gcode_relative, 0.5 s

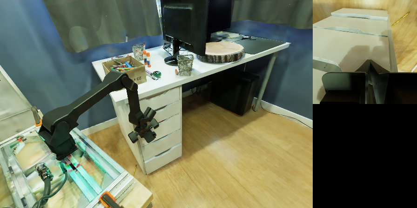R 421 93 -283, 36 39 -85, -92 33 -24, 0. Camera -40 -489 436, 59 58 -57, 66 -75 -8

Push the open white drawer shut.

G91 G1 X-2.3 Y-3.6 Z-1.0
